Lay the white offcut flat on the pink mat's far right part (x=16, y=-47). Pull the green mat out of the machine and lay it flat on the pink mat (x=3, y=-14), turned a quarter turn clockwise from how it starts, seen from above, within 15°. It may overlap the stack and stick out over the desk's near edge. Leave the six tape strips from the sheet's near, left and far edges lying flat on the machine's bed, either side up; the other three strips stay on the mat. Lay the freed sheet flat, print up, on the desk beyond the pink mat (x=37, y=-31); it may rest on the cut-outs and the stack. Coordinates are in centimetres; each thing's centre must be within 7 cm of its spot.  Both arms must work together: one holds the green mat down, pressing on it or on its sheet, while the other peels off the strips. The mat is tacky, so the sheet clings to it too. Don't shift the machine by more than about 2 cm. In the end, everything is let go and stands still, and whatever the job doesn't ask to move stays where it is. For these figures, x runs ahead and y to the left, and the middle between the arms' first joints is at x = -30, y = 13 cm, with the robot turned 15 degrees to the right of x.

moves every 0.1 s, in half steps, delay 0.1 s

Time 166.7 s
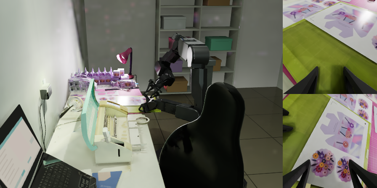C520 R513687744426567493456460581070e537646817 L497701712436549560569502572045e580676625

R545520512527484513500 L500530476493496493500
R535512511526482517500 L500530476492496495500
R535516511529482515500 L501530474492496495500
R543518510529482513500e561508518 L500530476493496493500
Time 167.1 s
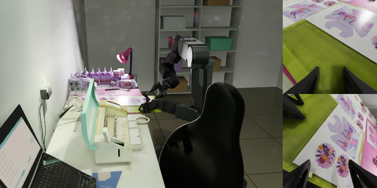C520 R520687743418557493453441566070e547650818 L497701712436549560569502572045e580676625

R545520508529480513500e568508521 L500530476493496493500
R539514514529484515500 L500530476493496493500
R525514509531484515500 L500530476492496495500
R514514499531486515500 L500530476492496495500
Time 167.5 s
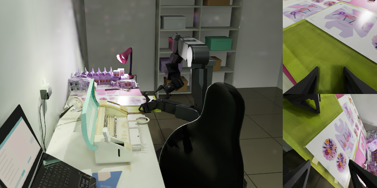C520 R528688742414550490452427549070e555652820 L497701712436549560569502572045e580676625

R509514493533486515500e544514500 L500530476493496493500
R508516485533486513500e553518497 L500530476493496493500
R507514489531492513500 L500530476492496495500
R502512484531490515500 L500530476493496493500
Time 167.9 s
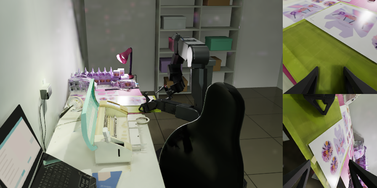C520 R531689739409541490458412521070e562654819 L497701712436549560569502572045e580676625

R495510493519496508500e531510495 L500530476493496493500
R497508492515494508500e538510498 L500530476492496495500
R504510498519496508500 L500530476492496495500
R507512493520494506500 L500530476493496493500
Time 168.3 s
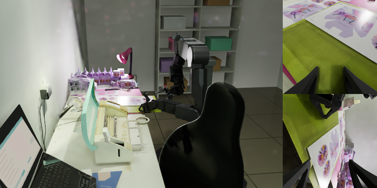C520 R530689736407535490465407506070e565656817 L497701712436549560569502572045e580676625

R499514494514496505500e529508495 L500530476493496493500
R494518495510498503500e536508498 L500530476493496493500
R496522504510502501500 L500530476492496495500
R498518502508500501500 L500530476492496495500
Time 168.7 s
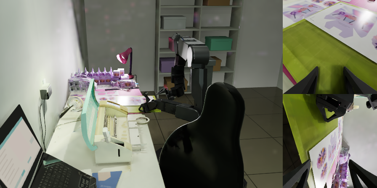C520 R529690734406532490468405499070e569658816 L497701712436549560569502572045e580676625

R495512506 L500530476493496493500
R497508506e516500502 L500530476493496493500
R497508506e516498504 L500530476492496495500
R501508508 L500530476492496495500
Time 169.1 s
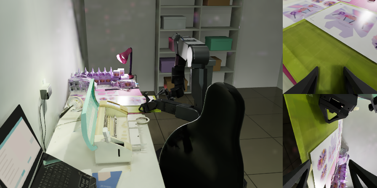C520 R528691734405531490469405498070e569659816 L497701712436549560569502572045e580676625

R503510506 L500530476493496493500
R502508504 L500530476493496493500
R504506504 L500530476493496493500
R500502504 L500530476492496495500
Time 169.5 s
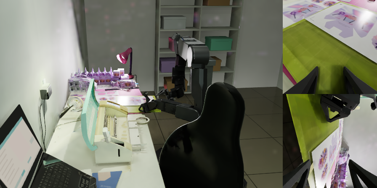C520 R529692734406532491469405497070e570659816 L497701712436549560569502572045e580676625

L500530476492496495500
L500530476493496493500
L500530476493496493500
L500530476492496495500
L501530474492496495500
R500516500500500500495 L500530476493496493500
R500528500500500500495 L500530476493496493500
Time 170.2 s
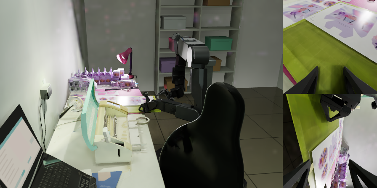C520 R528692734406531490469405498068e571659816 L497701712436549560569502572045e580676625

R500538502502500498492 L500530476493496493500
R500536500500500498492e523508490 L500530476493496493500
R500524500500500500492e525506492 L500530476492496495500
R494520501502502500492 L500530476492496495500
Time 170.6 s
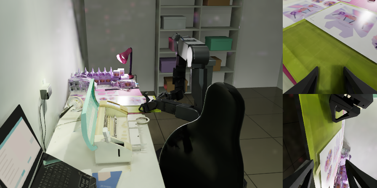C520 R528697734405531490469405499055e573659815 L497701712436549560569502572045e580676625

R486520501504500498492 L500530476493496493500
R484518500502500498492 L500530476493496493500
R484516500502502498492 L500530476493496493500
R480516502504502500492 L500530476493496493500
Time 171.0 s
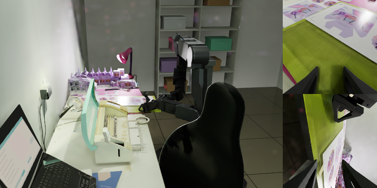C520 R528698734406533490467405499041e574660814 L497701712436549559569502573045e580676625

R474512501504502500492 L502530476493496493500
R472508501504500500492 L502530476492496495500
R478506502502500502492 L502530478492496495500
R486504503500502502492e502502498 L502530478493496493500
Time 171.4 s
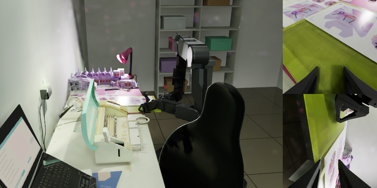C520 R525700734406533490468405497028e573660814 L497701712436549559568502573045e580676625

R494502501500502500495 L502530478493496493500
R496498498 L504530478493498493500
R501498494 L504530480493498493500
R501498494 L502530478492496495500
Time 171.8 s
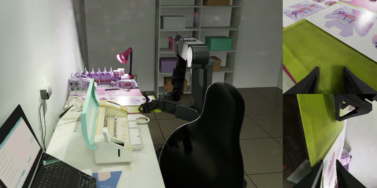C520 R523700735406532491469405497023e572660814 L497701712436549559568502573045e580676625

R500498496 L502530478492496495500
L502530478493496493500
L502530478493496493500
L502530478493498493500
L504530478495498493500
L502530478492496495500
L502530478492496495500
L504530478493498493500
R500500500500500500495 L504530478493496493500
R500500500500500500495 L502530478492496495500
R500500500500500500492 L502530478493498493500
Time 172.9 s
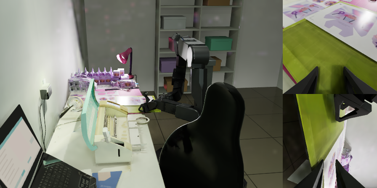C520 R523700734406532491468405497018e572661814 L497701712436549559568502573045e580676625

R500500500500500500492 L502530478493498493500
R500500500500500500493 L502530478492496495500
R500500500500500500495 L502530478492496495500
R500500500500500500495 L502530478493498493500
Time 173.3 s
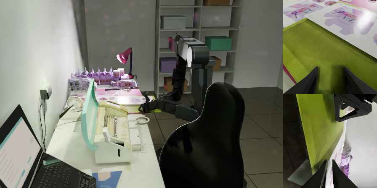C520 R523700734406532491468405497007e572661814 L497701712436549559568502573045e580676625

R500500500500500500495 L502530478493496493500
R500500500500500500495 L502530478492496495500
L504530480493498493500
L504530478493498493500
R500500500500500500506 L502530478493496493500
L502530478492496495500
L502530478493498493500
R500488500 L502530478493496493500
R500476500 L502530478492496495500
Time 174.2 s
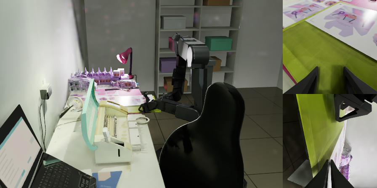C520 R523700734406532491468405497004e572660814 L497701712436549559568502573045e580676625

R498464500500500502500 L502530478493498493500
R498458500498498504500 L502530478493498493500
R498450502497498512500 L502530478492496495500
R499442506498500518500 L502530478492496495500
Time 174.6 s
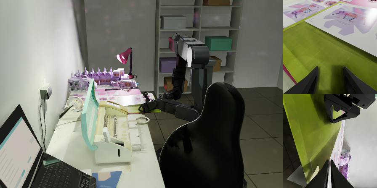C520 R523694733405531491469405497003e573660814 L497701712436549559568502573045e580676625

R502442502498500518500e517492510 L504530478493498493500
R504446502498498518500e523492510 L502530478493496493500
R503468506499500510506 L502530478493496493500
R500486504 L502530480493498493500
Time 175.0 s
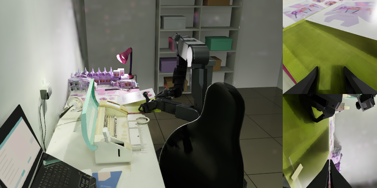C520 R523684733402519490481402498001e575659815 L497701712436549559568502573045e580676625

R498492504 L502530478492498495500
R498492504 L502530478492496495500
R498492504 L502530478493496493500
R498492504 L502530478493496493500
R500494504 L502530478495496493500
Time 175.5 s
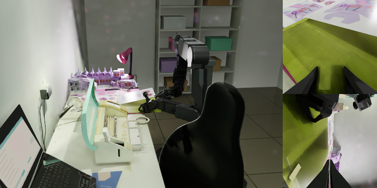C520 R523684733402519491481402499001e575659815 L497701712436549559568502573045e580676625

R500496504 L502530478495498493500
L502530478493498493500
L502530478492496495500
L502530478492496495500
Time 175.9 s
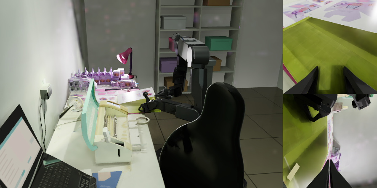C520 R523683734402518490482402498001e575659816 L497701712436549559568502573045e580676626

L504530478493498493500
L502530478493496493500
L499512490492496495500
L498494504493498493500
L496478504494498495500
L494464501
R500492500499500508500 L494438501
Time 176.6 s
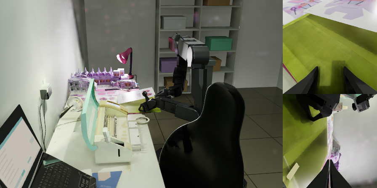C520 R523683734402518490482402498001e575659816 L498701711438556555568502574045e579676626

R500482500498500516500e518502498 L492414503505498507500
R484490502499500514500e510502497 L499412486507500511500
R467496507499502512500 L508424463507500511500
R443506508501502508500 L514442437503498508500
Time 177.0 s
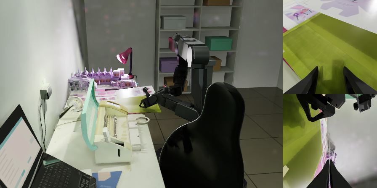C520 R522679734401509489491400501001e576658816 L499693710438556556568501573045e580676625

R425510511 L523448432501498506500
R414510514 L526444440503500506500
R445508509 L512450463505500509500
R447510509 L508454459501496506500
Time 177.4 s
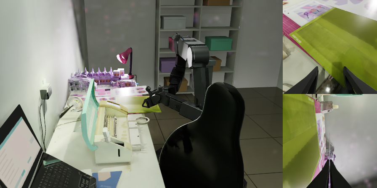C520 R509678736401505490495400501001e570658816 L504688697438556555567502574045e586671613

R435516510 L511452451502492502500
R414512514 L514444435502492504500
R437508512 L507454454502494504500
R443512508 L499456454500490502500
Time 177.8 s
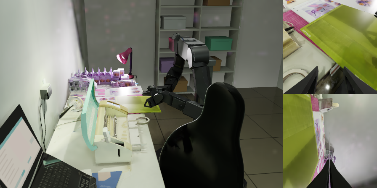C520 R498679737401505489495400501001e565658816 L507684689437558552565501576045e590667607

R433518503502500496500 L497454445500486500500
R415514506 L499450432498484500500e529480475
R437504506 L501458454500488502500e522488484
R444510498500504498500e480512480 L496456457502488502500
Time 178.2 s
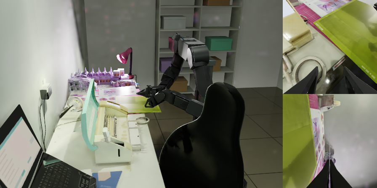C520 R485679738401505489495400499001e558657815 L507680676435562544556500583045e594663602

R435516492501502494500 L499456446498486498500
R418516496500504496500 L497450427494482499500
R436506500 L498456458500488504500
R438508500 L498458462500490504500
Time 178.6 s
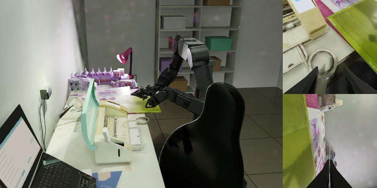C520 R474680737401506489494400499001e553658811 L508676666435567536548500588045e597660598

R432516493501502494500 L501460450498486498500
R418516492501504494500 L499454434496482500500
R436502498 L498458460498490504500
R440510498 L501466474500494504500
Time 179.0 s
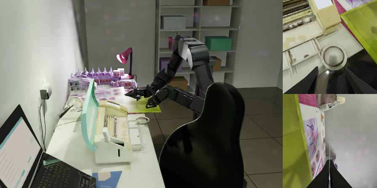C520 R462681735401508489492400499001e546659807 L508673655435571527539500592045e599657595

R432516493501502494500 L500468476500494502500e510496497
R418518494503504494500 L499466466498492502500e511494495
R434500497 L496466481501494506500
R440508500 L496472496501498506500
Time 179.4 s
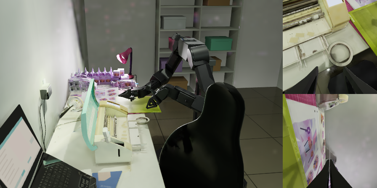C520 R452682734401510489490400498001e540659804 L508671650436573524534499594045e600656594

R436514496499502494500 L500478502
R432518495501504492500 L498478502501500506500
R440500498 L498478504501502508500
R454508499 L498476504501502508500
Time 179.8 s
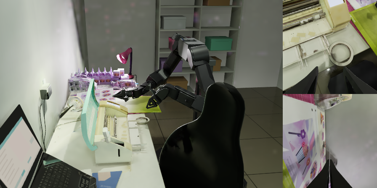C520 R440683733401511489489401498001e534658799 L508670650435572524534500594045e600655594

R464522498499502494500 L500484500
R468522497499502492500 L500492502
R470510499
R476510500
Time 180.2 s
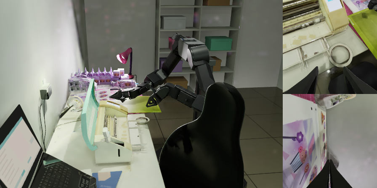C520 R436686733402514489486401497001e531658796 L508669650434571524534500594045e600655593

R482518498499502494500
R486520499499502492500 Le503508510
R484514498 Le503510510
R482514496500502496500
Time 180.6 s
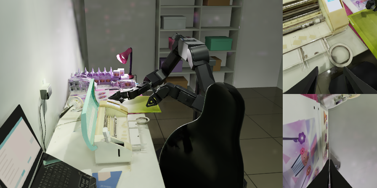C520 R434689733402517489483401497001e530658795 L508668649434571524534501594045e601655594

R486512497
R490506497
R492504495
R492504497
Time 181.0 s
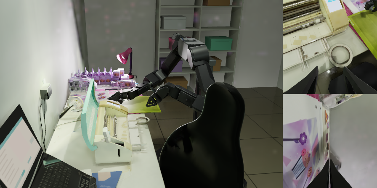C520 R433690733402518489483402497001e529658794 L508668650434571524534500594045e601656594

R494502495
hold
hold
hold
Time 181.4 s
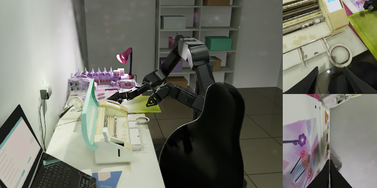C520 R432690733402518490482402498001e528658794 L508668650434571524534500594045e601656594

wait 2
R500500500500500500531
R500500500500500500531
R500500500500500500520
hold
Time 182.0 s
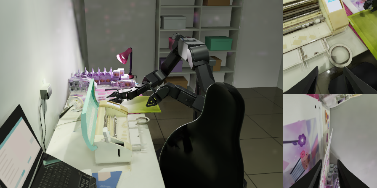C520 R432690733402518490482402498031e528658793 L508668650434571524534500594045e601656594

hold
hold
hold
R500504500501500490500
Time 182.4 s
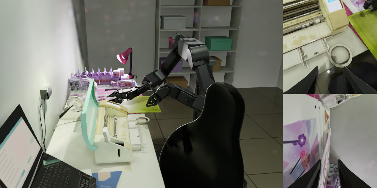C520 R432690733402518490482402498031e528658793 L508668650434571524534500594045e601656594

R498506500502500482500
R494492497502500482500
R491484493500500482500
R490482497500498482500
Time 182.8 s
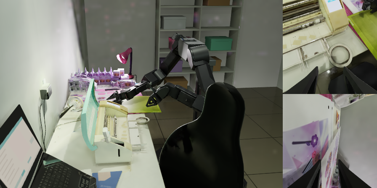C520 R432695731407536491464407495031e526656793 L508668650434571524534500594045e601656594

R490486503500500482500
R489488505502500482500
R491492505502500480500
R489490505500500480500
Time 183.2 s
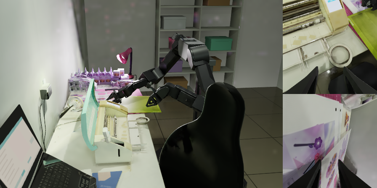C520 R432697731415552491448415494031e522653793 L508668650434571524534500594045e601656594

R489492505500502480500
R489496507502502480500
R487500507502502480500
R491504505502502478500
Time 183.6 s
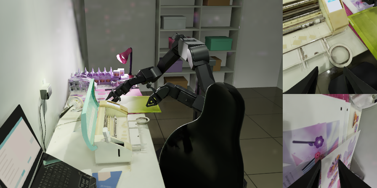C520 R431697732423564491437423493031e518650793 L508668650434571524534500594045e601656594

R493504505502502478500
R497502508502502478500
R501500506502502478500
R511496507502502480500
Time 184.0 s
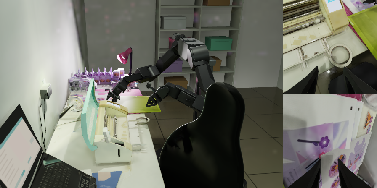C520 R432699732438578493423437491031e514647790 L508668650434571524534500594045e601656594

R520494506502502478500
R529472507501502486500
R532446505
R534424499
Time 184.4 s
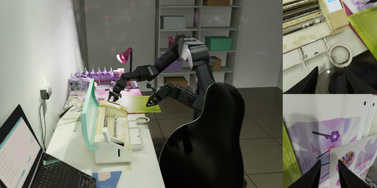C520 R437694733448585496415448491031e513646791 L508668650434571524534500594045e601656594

R532420503
R531426507
R530422505
R526428505
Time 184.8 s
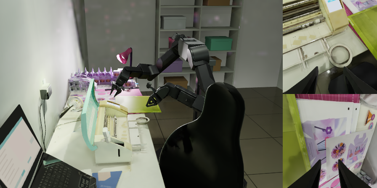C520 R443682733448585496415448491031e515646794 L508668650434571524534500594045e601656594

R522438506
R511464507
R503482506
R501494510
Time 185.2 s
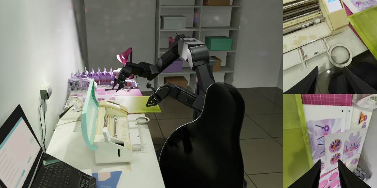C520 R446673733447585495416447491031e516646795 L508668650434571524534500594045e601656594

R501494510
R501492510
R501492508
R499496506
hold
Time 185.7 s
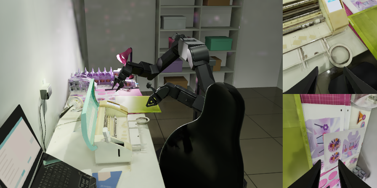C520 R446672733446584495416446491031e516646796 L508668650434571524534500594045e601656594

hold
hold
hold
hold
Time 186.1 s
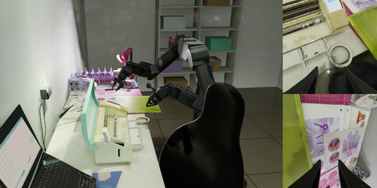C520 R446672734446584495416446491031e516646796 L508668650434571524534500594045e601656594

hold
hold
hold
hold
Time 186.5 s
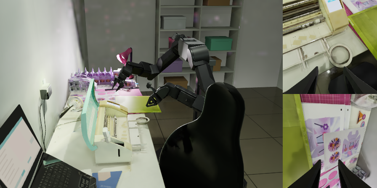C520 R446672734446584495417446491031e516646796 L508668650434571524534500594045e601656594

hold
hold
hold
hold
